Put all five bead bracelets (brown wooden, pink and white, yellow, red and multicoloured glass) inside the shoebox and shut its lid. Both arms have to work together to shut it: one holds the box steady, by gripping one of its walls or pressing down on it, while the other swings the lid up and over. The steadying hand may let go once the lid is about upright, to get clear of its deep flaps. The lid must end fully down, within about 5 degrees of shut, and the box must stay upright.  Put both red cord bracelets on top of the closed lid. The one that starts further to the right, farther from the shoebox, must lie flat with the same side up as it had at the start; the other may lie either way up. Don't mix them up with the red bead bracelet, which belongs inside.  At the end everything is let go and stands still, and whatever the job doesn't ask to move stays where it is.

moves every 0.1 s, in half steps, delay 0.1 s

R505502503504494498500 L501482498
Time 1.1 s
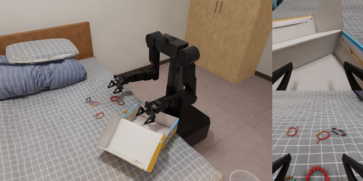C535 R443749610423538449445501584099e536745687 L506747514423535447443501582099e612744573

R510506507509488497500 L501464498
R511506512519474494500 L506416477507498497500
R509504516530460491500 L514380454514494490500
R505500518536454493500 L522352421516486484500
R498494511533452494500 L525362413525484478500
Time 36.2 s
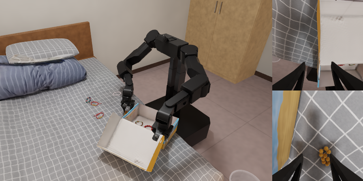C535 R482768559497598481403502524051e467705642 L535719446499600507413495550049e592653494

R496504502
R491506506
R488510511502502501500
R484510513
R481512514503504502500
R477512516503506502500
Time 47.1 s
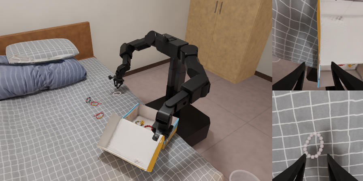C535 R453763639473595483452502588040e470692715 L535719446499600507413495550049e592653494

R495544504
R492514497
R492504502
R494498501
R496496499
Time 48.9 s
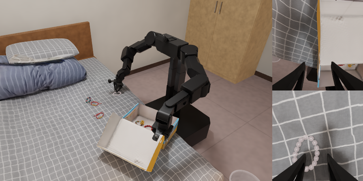C535 R451773641470595487462501592040e474700714 L535719446499600507413495550049e592653494

R502516501
R502516504
R502516501
R502518501
R503518499
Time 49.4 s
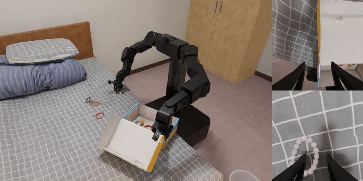C535 R451776641470594487463501593040e475702713 L535719446499600507413495550049e592653494

R502518501
R502520501
R500500500500500500500
hold
hold
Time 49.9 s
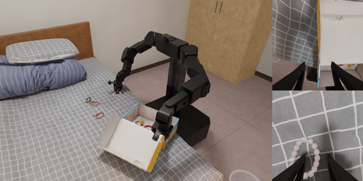C535 R451776641470594486462501593040e475703713 L535719446499600507413495550049e592653494

hold
R500500500500500500460
R500500500500500500460
R501500498500500500474
R501500498500500500492
R501500498500500500492
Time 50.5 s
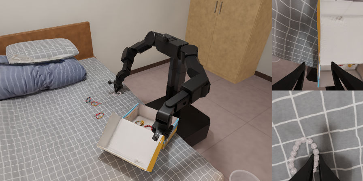C535 R451776641470594486463501593009e475702713 L535719446499600507413495550049e592653494

R501500498500500500492
R502480497
R502462494
R514420469497494501492
R516380448495492504492
R525364418490476508492
R541376404490464508492
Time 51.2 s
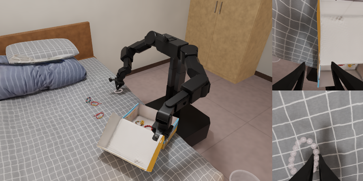C535 R455763636472595488462501592009e470699709 L535719446499600507413495550049e592653494

R555394397491458506492
R564404384488452504492e454482418
R571414374486446503492e461490408
R570424379489446502492
R569428377489444505492
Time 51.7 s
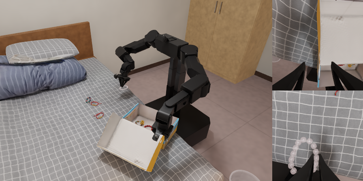C535 R469742612478594474431504572009e459692691 L535719446499600507413495550049e592653494

R568432375487442505492
R572444377488442504492
R568454379491442503492
R561466375491444506492
R554474375491448506492
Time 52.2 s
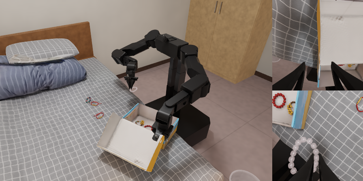C535 R490729582495591458403506525009e454688666 L535719446499600507413495550049e592653494

R555486373492448504492
R553494372492450504492e513478388
R549510371494454505492
R548520373496456507492
R545540376497462505492
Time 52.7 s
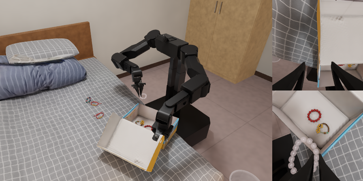C535 R509728552517587454404504473009e458686639 L535719446499600507413495550049e592653494

R540554380497466505492e556506393
R533578392499470504492e565518401
R526596397499476504492
R519628426505490503492
R511640442505502503492
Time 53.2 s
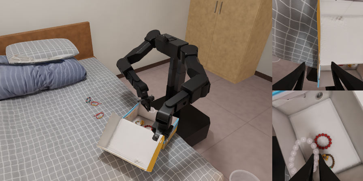C535 R524742526530585457418500442009e472687615 L535719446499600507413495550049e592653494

R501626470506504502492
R494610484506506502492
R488572492503504502492e533534491
R488552499e524528497
R497522498501504498516
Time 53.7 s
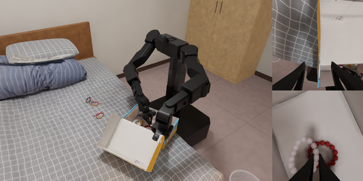C535 R525766519529586459419500442009e485694606 L535719446499600507413495550049e592653494

R496506495500504500516
R502500497500502500514
hold
hold
R504500498
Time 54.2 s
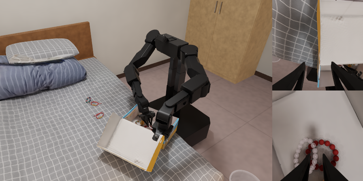C535 R525768519529586458418500443023e486696606 L535719446499600507413495550049e592653494

hold
hold
R497504501
hold
hold
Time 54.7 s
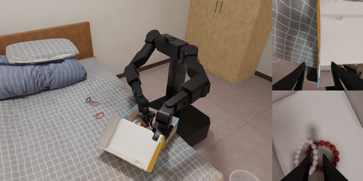C535 R525768519529586458418500443023e486696606 L535719446499600507413495550049e592653494

hold
hold
R499480502
R498462503
R481416514
R459380528497500498500
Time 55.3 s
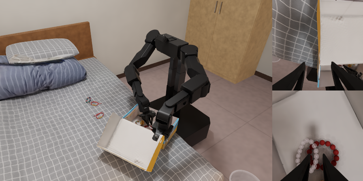C535 R526765520529587460417501444023e484696608 L535719446499600507413495550049e592653494

R410370543492510502500
R399380557492514502500e408472597
R398408576496516499500e419486609
R395420576494520498500
R388440583496522499500
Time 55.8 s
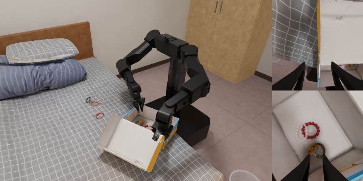C535 R505742532523587456411501455023e467691626 L535719446499600507413495550049e592653494

R379448585496524502500
R377456585498528503500
R378462587496530502500e467492616
R378470587496530502500e476496614
R380486590497532501500
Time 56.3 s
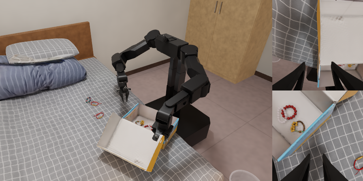C535 R475734551511586450402500479023e456689652 L535719446499600507413495550049e592653494

R384506595502532501500
R383508594500532500500
R380508590498532499500
R375516594501534498500e505500581
R368528599503536499500e510504574
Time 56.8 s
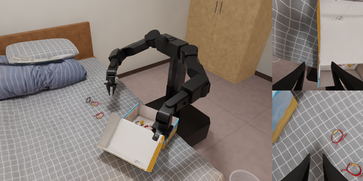C535 R447735571497585448400500506023e454687673 L535719446499600507413495550049e592653494

R366534598503538499500
R367538600504534501500
R367538600503532499500
R367550603503530499500
R369558604503530499500
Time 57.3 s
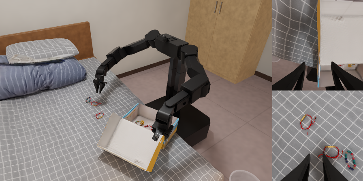C535 R419743589485585450404500529023e455687683 L535719446499600507413495550050e592653494

R378576601504526498500e502510497
R387588595506520499500e499512473
R427600561504516498500
R471604524505508496500
R497574505
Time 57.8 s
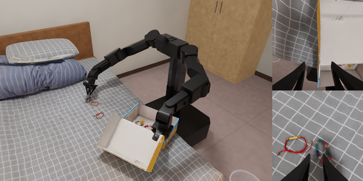C535 R395761606478585452409501542023e455689680 L535719446499600507413495550050e592653494

R500552507
R493522514
R493510514
R498502503
hold
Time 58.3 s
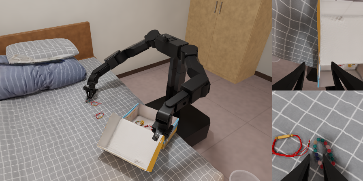C535 R395770607479586454410501543023e456692674 L535719446499600507413495550050e592653494

hold
R499496497
R499496497
R498496496
R499496497
R499496497
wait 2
R499502504
R502508508
R501510513
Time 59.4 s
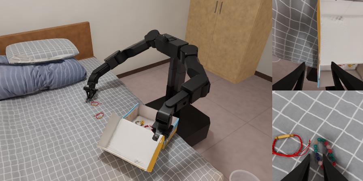C535 R395771607479586453410501543023e456692673 L535719446499600507413495550050e592653494

R502514516501500503500
R502516518
R506524519
R503524517
R502520516
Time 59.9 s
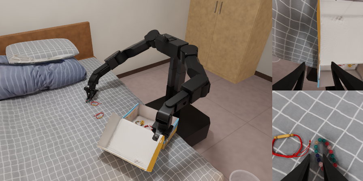C535 R396772607478585452409500542023e456693673 L535719446499600507413495550050e592653494

R500522514
R503524509
R504526508
R503526509
R502526511
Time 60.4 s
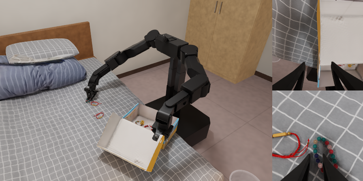C535 R395775607478585452409500542023e456693672 L535719446499600507413495550050e592653494

R502524511
R500500500500500500500
hold
R501498498
hold
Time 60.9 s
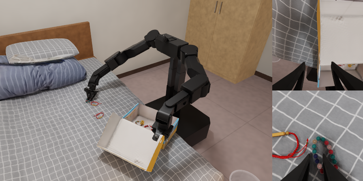C535 R395775607478585451409500542023e456693671 L535719446499600507413495550050e592653494

R502498501498500499477
R502498501498500499477
R501500503500500500490
R501500503500500500493
R501498503500500500493
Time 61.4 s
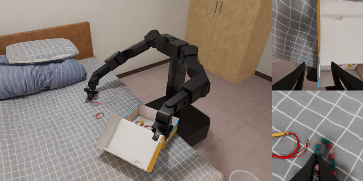C535 R395775607478585452409500542008e456693671 L535719446499600507413495550050e592653494

R501500503500500500493
hold
hold
hold
R502482501
R503464499
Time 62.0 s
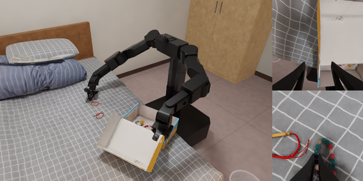C535 R396775607478585452409500542008e456693672 L535719446499600507413495550050e592653494

R518418484
R532388474
R564374442492492502494
R582378423492490502494
R602394410492486502494
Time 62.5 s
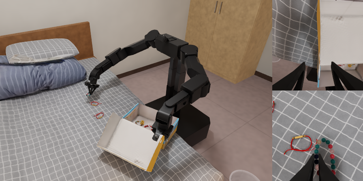C535 R402755603477586455411499545008e456690684 L535719446499600507413495550050e592653494

R606404412494488501494e508514503
R608416416497490501494e507522486
R607422406494490501494
R623430390493486500494
R623432390493486503494
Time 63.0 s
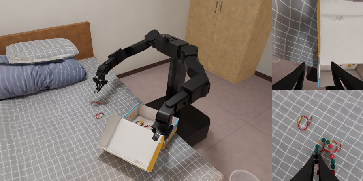C535 R425736586479587454409500542008e457692683 L535719446499600507413495550050e592653494

R620436395496486502494
R619438392496486502494
R619440390493488503494
R621450393495488504494
R621464396496488502494
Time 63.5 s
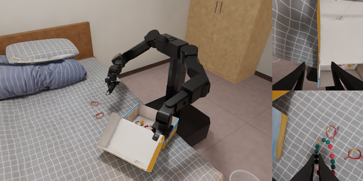C535 R452725564482587453407501537008e458696663 L535719446499600507413495550050e592653494

R620468395496488502494
R619480397498490503494e523484378
R617490398498492503494e529478375
R611510401501492503494
R601528404501494503494
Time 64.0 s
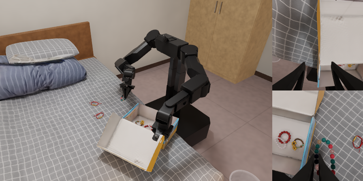C535 R483722542486586451405502530008e465697636 L535719446499600507413495550050e592653494

R591558412
R588582420504498501494e571518413
R574620441508500498494e574536437
R556634453509500501494
R532648474508504498494
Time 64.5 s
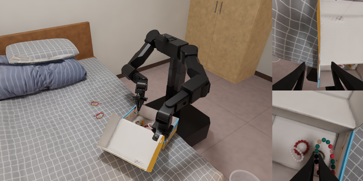C535 R505737522487584448403501526008e480701616 L535719446499600507413495550050e592653494

R517652485507504500494
R502632497507504500494
R496578502509504501494e526514491 Le500500500
R497564501507504500494
R501534491e512496486 Le500500500
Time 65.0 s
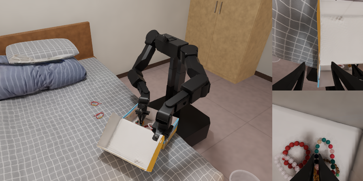C535 R508764519487586450404501527008e491711614 L535719446499600507413495550050e592653494

R503536499
R501532498
R499524497502502501516
R504516501503502499516
R506508499501500498514
